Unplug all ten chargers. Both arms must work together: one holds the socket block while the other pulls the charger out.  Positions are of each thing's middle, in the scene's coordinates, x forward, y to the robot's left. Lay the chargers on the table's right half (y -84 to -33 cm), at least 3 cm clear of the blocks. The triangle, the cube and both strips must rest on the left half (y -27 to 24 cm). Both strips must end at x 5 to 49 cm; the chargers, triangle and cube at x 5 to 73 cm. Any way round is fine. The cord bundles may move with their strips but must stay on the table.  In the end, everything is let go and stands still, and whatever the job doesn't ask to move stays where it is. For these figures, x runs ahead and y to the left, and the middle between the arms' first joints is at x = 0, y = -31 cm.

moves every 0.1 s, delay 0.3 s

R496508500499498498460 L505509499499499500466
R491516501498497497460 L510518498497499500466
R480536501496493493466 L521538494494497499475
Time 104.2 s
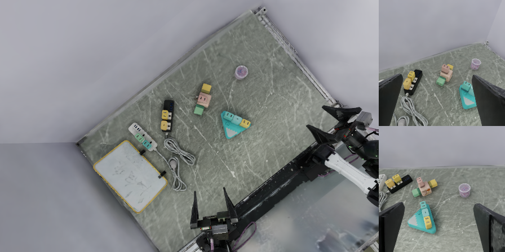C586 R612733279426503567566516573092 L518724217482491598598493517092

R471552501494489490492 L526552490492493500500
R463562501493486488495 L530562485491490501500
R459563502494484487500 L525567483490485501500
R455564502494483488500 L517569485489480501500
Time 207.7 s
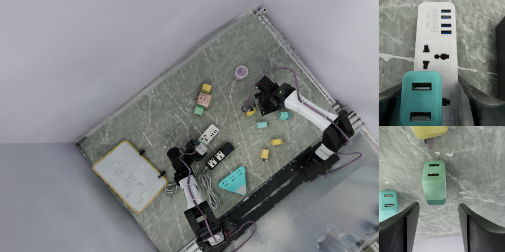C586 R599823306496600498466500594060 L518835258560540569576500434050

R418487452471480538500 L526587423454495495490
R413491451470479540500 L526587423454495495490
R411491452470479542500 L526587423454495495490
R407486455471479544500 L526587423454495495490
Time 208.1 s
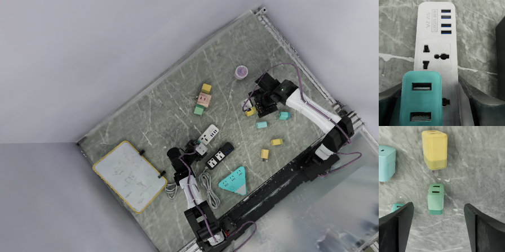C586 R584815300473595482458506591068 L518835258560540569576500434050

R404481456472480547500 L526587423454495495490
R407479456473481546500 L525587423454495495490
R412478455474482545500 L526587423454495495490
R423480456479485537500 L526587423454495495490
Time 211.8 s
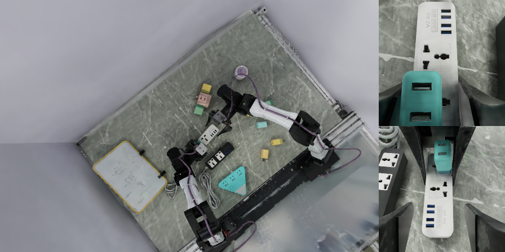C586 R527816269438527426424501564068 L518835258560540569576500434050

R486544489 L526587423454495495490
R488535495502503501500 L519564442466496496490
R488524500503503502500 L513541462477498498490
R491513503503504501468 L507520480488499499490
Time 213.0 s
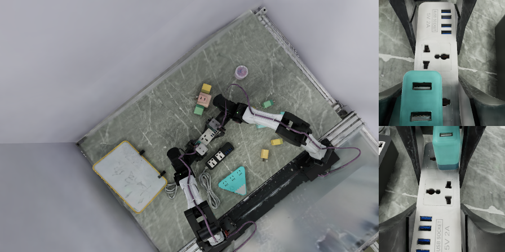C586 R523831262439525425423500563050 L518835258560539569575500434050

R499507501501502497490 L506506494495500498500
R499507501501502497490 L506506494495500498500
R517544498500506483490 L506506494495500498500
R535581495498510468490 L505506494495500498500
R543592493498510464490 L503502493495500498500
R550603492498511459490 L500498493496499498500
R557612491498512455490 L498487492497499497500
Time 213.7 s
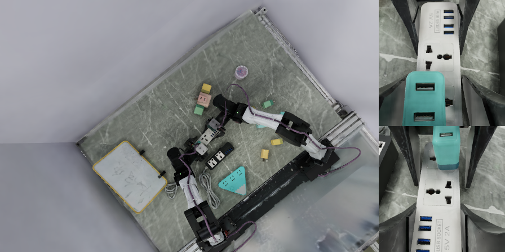C586 R523831262439525425423501563050 L518835258560540570576502435068

R566623490499513450490 L496476491499500496500
R565619490499513451490 L493465491500500496500
R565619490499512451490 L490455492503500496500
R565618490499512451490 L492453495506501497500
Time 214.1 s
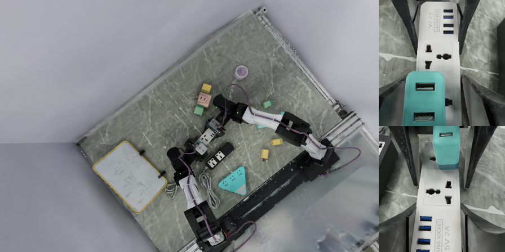C586 R523831262439525425423501563050 L518835258560540569576500435068

R565618490499512451490 L497455497507502497500
R564618490499512451490 L503465498506504497500
R564618490499512451490 L505473498506504497500
R564618490499512451490 L505476499506504497460
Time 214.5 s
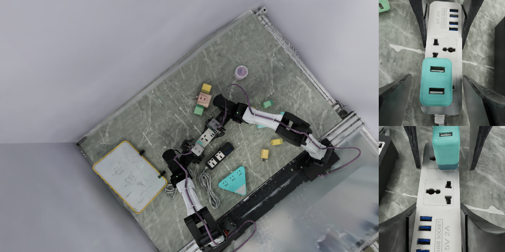C586 R523831262439525425423501564050 L514829256558541570578497438068

R564618490499512451490 L505477499506504498460
R565618490499512451490 L505477499506504498460
R565618490499512451490 L505477499506504497482
R564618490499512451490 L506477499505504497483
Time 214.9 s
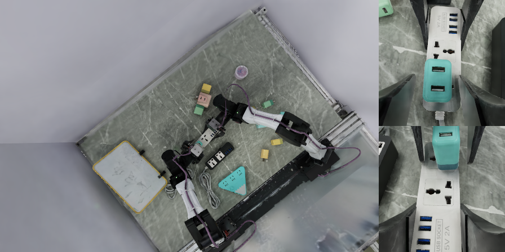C586 R523831262439525425423501564050 L513827255558541570578496438057

R564618490499512451490 L506477499505504497484
R565618490499512451490 L506477499505504497484
R564618490499512451490 L506477499505504497490
R564618490499512451490 L506477499505503496490
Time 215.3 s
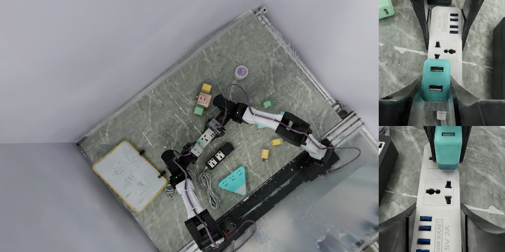C586 R523831262439525425423501564050 L513827256558541571578498437028

R565618490499512451490 L506477499505503496490
R564618490499512451490 L506477499505503496490
R564618490499512451490 L506477499505503496490
R564618490499512451490 L503460506514506499490
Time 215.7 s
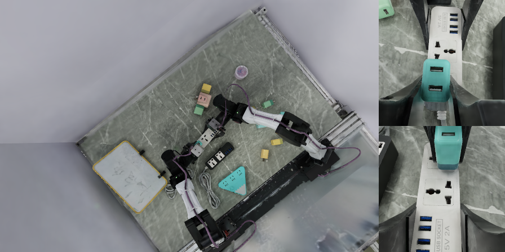C586 R523831262439525425423501564050 L513827256558541571578498437028

R565618490499512451490 L499443513522508501490
R565618490499512451490 L498434515526509502490
R565618490499512451490 L498425517529510503490
R564618490499512451490 L497418518531510505490
R564618490499512451490 L497419517530510506490
R564618490499512451490 L501434510524509505490
R564618490499512451490 L502449505519508504490
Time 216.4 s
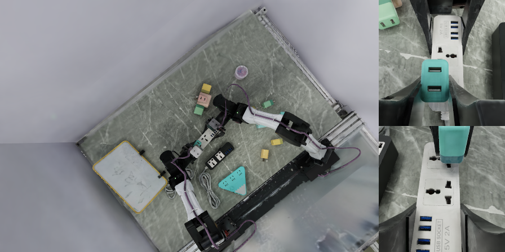C586 R523831262439525425423501564050 L512824256559537572577501436027

R564618490499512451490 L495463494514506502490
R564618490499512451490 L489469486511505502490
R564618490499512451490 L490473487509504502490
R565618490499512451490 L495477490508504502490
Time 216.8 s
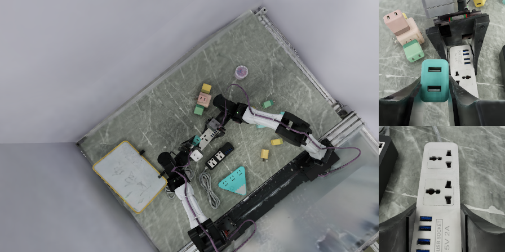C586 R523831262439525425423501564050 L511806262562524575572520434027

R564618490499512451490 L504480495507505501490
R565618490499512451490 L507482497506505501490
R564618490499512451490 L507483497505505501490
R564618490499512451490 L507483498505505501490
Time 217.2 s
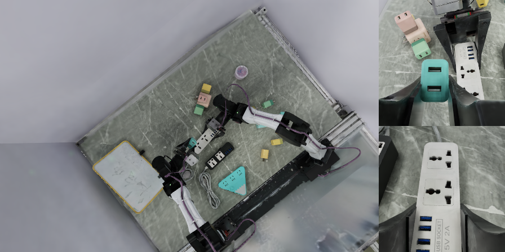C586 R523831262439525425423501564050 L506803259562520576572523435027

R564618490499512451490 L506483498505505501490
R564618490499512451490 L506482499506504501490
R565618490499512451490 L506483498506504501490
R564618490499512451490 L506483498505504501490
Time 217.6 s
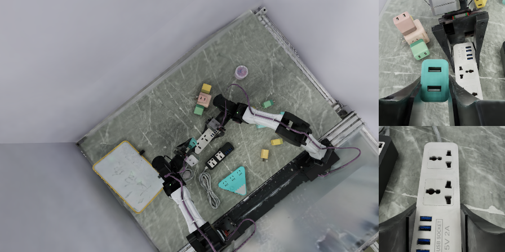C586 R523831262439525425423501564050 L506803259562520576572523434027

R564618490499512451490 L506483498505504501490
R564618490499512451490 L506483498505504501490
R564618490499512451490 L506483498505504501490
R565618490499512451490 L506483499506504501490
R564618490499512451490 L506483499506504501490
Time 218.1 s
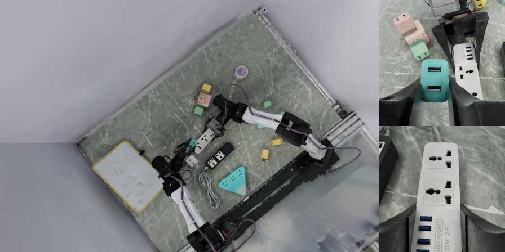C586 R523831262439525425423501564050 L506803259563520575572523434027

R565618490499512451490 L506483499506504501490
R565618490499512451490 L506483499506504501490
R564618490499512451490 L506483499506504501490
R564618490499512451490 L506483499506504501490
R565618490499512451490 L506483499506504501490
R565618490499512451490 L506483499506504501490
R564618490499512451490 L505484499505503501490
R564618490499512451490 L503487499504503501490
R565618490499512451490 L501493500
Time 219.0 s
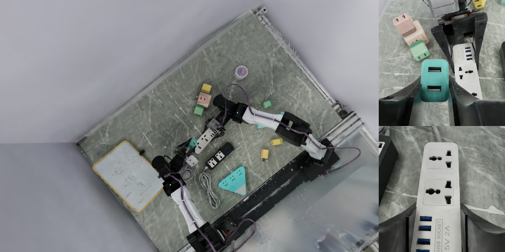C586 R523831262439525425423501564050 L507802258563520575571524434027

R564618490499512451490 L500498500
R564618490499512451490
R565618490499512451490
R565618490499512451490
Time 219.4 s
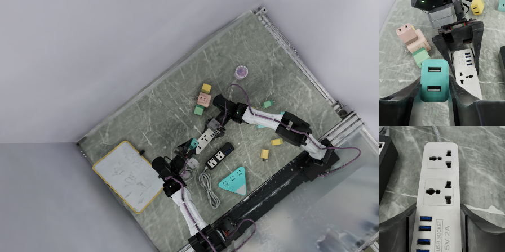C586 R523831262439525425423501564050 L508799258565517574569527433027

R548587492500509464490
R532556495500506476490
R516526497500503487490
R501501500499500498490 L500502500
R501503499 L500502500
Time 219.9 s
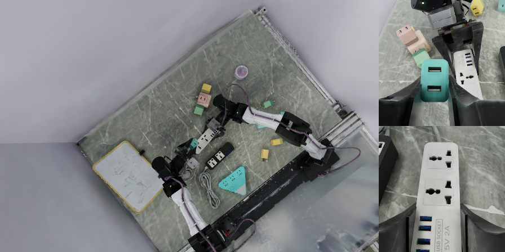C586 R523831262439525425423501564050 L508798258565517574569528433027

R503505499499501497490 L500502500
R503506499500501496519 L500502501
R503507499499501496519
R503506499499501496517
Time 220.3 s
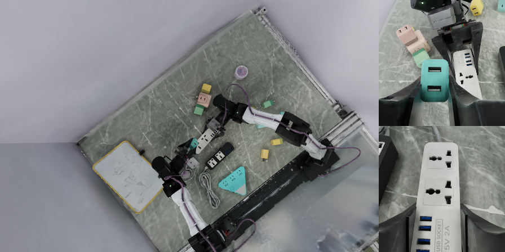C586 R523831262439525425423501564050 L508798258565517574569527433027

R503504501
R503504501 L500502501
R503504501
R503504501
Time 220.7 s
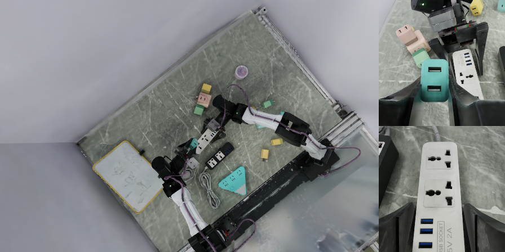C586 R523832262439525425423502564067 L508798258565517574569527433027

R503504501 L504502498496496500490
R503504501 L509502495492493501490
R505497504 L521503488482485502490
R507490506 L533505481474478503490
R513474513 L543508475465471503490
R518457521500502498500 L542513473460465503490
R529446536501507499500 L537523472455461503490
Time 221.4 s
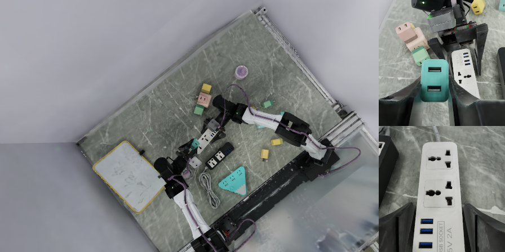C586 R523832262439525425423503564068 L511797257561522576572524435027

R537436552502511503500 L533533470452458503490
R544433570504516507500 L535540478452460505490
R550438578505519508500 L538536489455463509490
R552448576505519507500 L545538504458468512490
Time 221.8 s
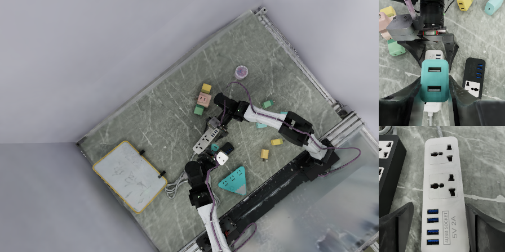C586 R527830263440529425424511565068 L528792252547543577581513443027

R552456571505518506500 L551547512458472513490
R541463553505514506500 L554553513459474514490
R532467538505510506500 L555550512460476515490
R519472518505504506500 L546546507466479515490
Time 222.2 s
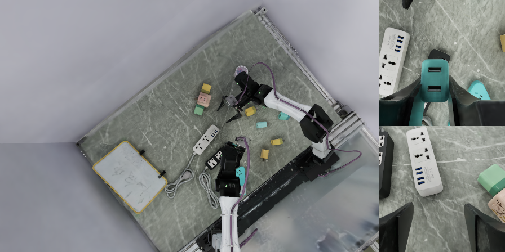C586 R541815289424529442442508581068 L551799250526577558593496463027

R510474507505501506500 L537544502470482514490
R506476502505499506500 L515547490477485513490
R505475502505499507500 L500547485483488512490
R505475502505499507500 L489546483489492510490
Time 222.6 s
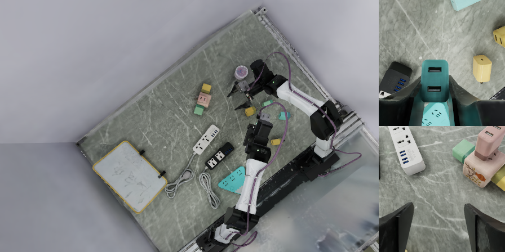C586 R550812302417530452452509588068 L574812260514594531597493477027

R504475502505499507500 L488544490494494509490
R504475502505499507500 L490541494497496507490
R504475502505499507500 L492534500500497506490
R504475502505499507500 L493525502501497506490
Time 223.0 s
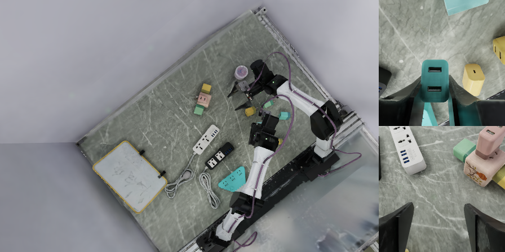C586 R550812302418530452452509588068 L579822258508598517599495486027

R504475502505499507500 L493518502501498506490
R503477501505499507500 L492515501501498506521
R503482501504499506500 L491515499500498507521
R502491501502499504500 L491515498499498507519
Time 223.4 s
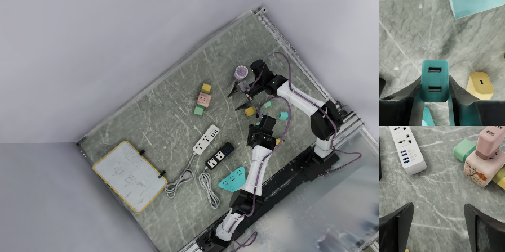C586 R550812302418530452452509588068 L578829256506599514599495487027

R501498502500499503500 L490514497499498507500
L491514497499498507500
L491514497499498507500
L490514497499498507500
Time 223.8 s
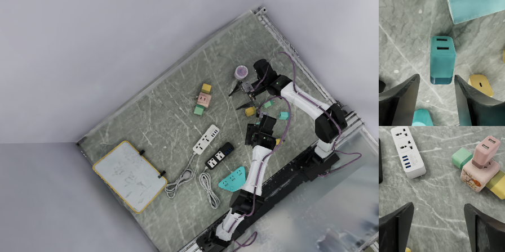C586 R551806302416529453452503588068 L579830257507599515599495487047

L490514497499498507500
L490514497499498507500
L490506496498498507500
L490499496498498507500
R499502499 L489480497499498506500
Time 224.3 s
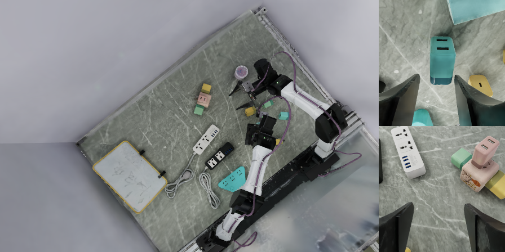C586 R551806302416529453452503588068 L579830258507599515599495487047

R500503499 L489462499501498505500
R500504499 L474455508509499503533
R500504500 L458456513515500502533
R500503500 L435463521526502500524
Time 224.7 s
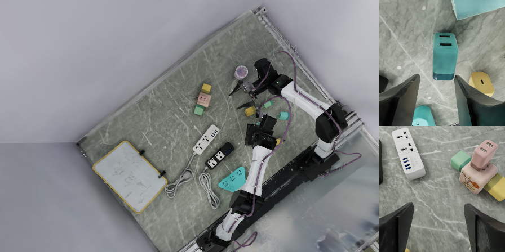C586 R551805302416527453451501587068 L578827258505599515599497488047

R500503500 L417461538538503497500
R500503500 L410460553548505494500
R500503500 L413460566554508493500
R500503500 L420462570556510493500
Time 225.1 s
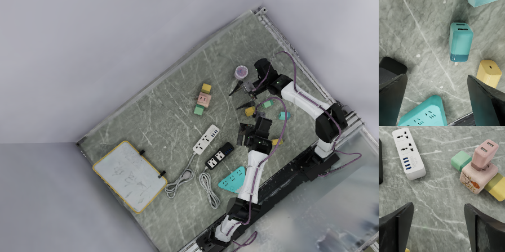C586 R551805302416527453451501587068 L568819258506597524599497487080

R500503500 L425463568555512494500
R500503500 L431462566554513495500
R500503500 L434457565554513495500
R500503500 L455463564546512497500
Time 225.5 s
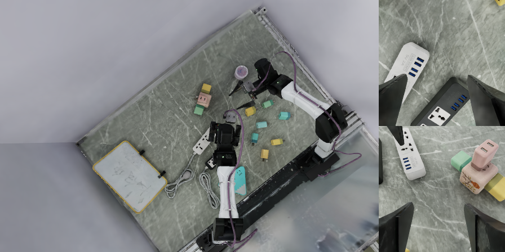C586 R551805302416527453451501587068 L538814270513579560599494486080

R500503500 L474480561536510499500
R500503500 L496495549522508500500
R500502500 L508492542516507501500
R500502500 L507481528513504502500
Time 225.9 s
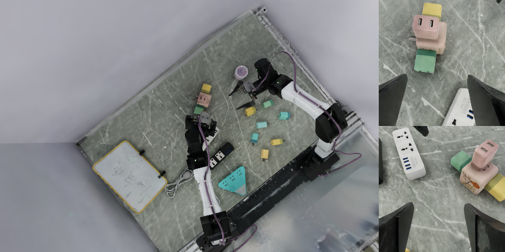C586 R551805302416527453451501587068 L515807287521545587598495479080

L507477519511503502500
L505482512508502501500
L503488509506501501500
L502489509505501501500
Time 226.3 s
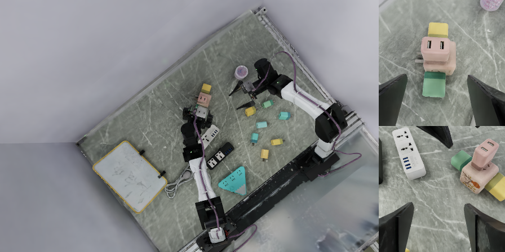C586 R551805302416527453451502587068 L514811296525537590597496474080

L502489508505501501500
L502490508505501501500
L502491507505501500500
L502492507505500501500
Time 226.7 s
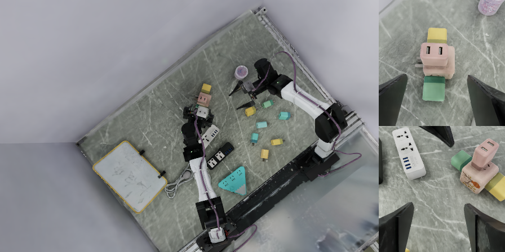C586 R551806302416527453451502587068 L515809297526534590596498473080

L502492507505500501500
L502492507504500501500
L502493507504500500500
L502493507504500500500
L502493507504500500500
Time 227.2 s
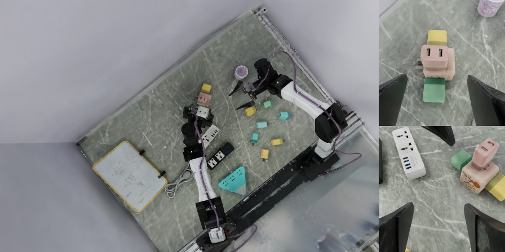C586 R551806302416527453451502587068 L515808298526534590596498473080

L502493507504500501500
L502493507504500501500
L502494506504500501500
L501494506503500500500
L501495506503500500500
L501495505
L501496505
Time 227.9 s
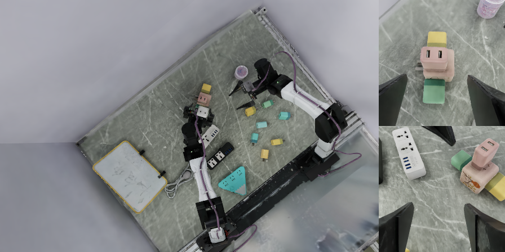C586 R551806302416527453451502587068 L515808298526533591596498473080

L501496505
L501496505
L501496505
L501496505
L501496505
L501498504
L501499502
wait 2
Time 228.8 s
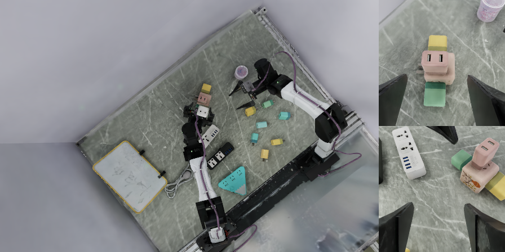C586 R551806302416527453451502587068 L515806299526531591596499473080

hold
L501505503
L502509505
L504520510
L505530513500501500500
L505536515
L504539514
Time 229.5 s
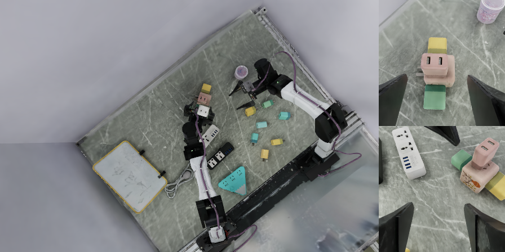C586 R551806302416527453451502587068 L516807300527530591596499472080

L503537513
L501533512
L500529512502498502500
L498527512502498502500
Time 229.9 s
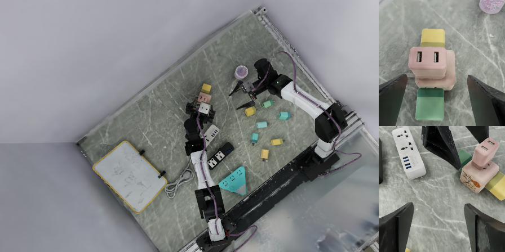C586 R551806302416527453451502587068 L518820304529532590596497470080

L497519510502498502500
L497514508502498502500
L496506505502498501465
L496500504502497502465
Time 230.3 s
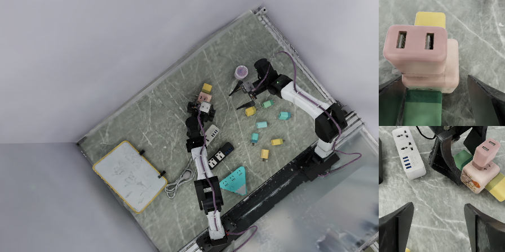C586 R551806302416527453451502587068 L520832307530532590595497470080

L496499502501497501474
L496499501501498501487
L496500501501498501487
L496499501501498501487
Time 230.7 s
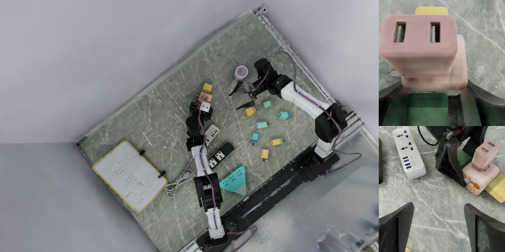C586 R551806302416527453451502587068 L520834308529531590595498470058

L496499501
L496499501
L496499501
L496499501
L495495499
L495490497
L494480490
L492470484501501501490
L488467471500507501490
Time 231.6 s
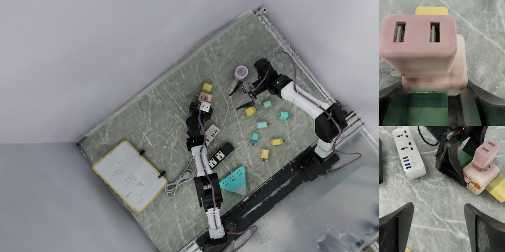C586 R551806302416527453451502587068 L520834308529531591595498470058

L486463462501514500490
L481465452502522500490
L477468446504529501490
L481471441506534501490
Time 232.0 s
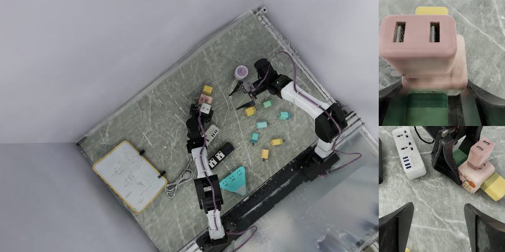C586 R551806302416527453451502587068 L520834304531533589595497468058

L489475438506538500490
R493501498500498500500 L498480440506538499490
R487503495 L503481444506537498490
R472505489500495500500 L507483459507529498490
